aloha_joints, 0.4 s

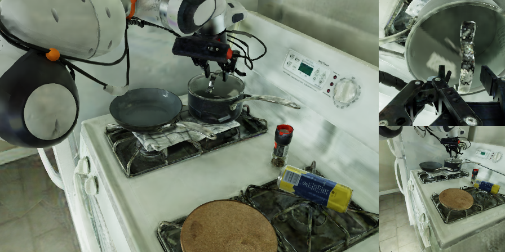R joints 23 48 -12 -50 12 117 -13, 814 251 160, 30 11 -95, -42 91 -2, 50. Camera 216 -362 594, 51 63 -58, 78 -63 0
[0.402, 0.842, -0.214, -0.875, 0.202, 2.036, -0.229, 0.57]

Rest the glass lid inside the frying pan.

[0.383, 0.839, -0.192, -0.883, 0.233, 2.059, -0.266, 0.57]
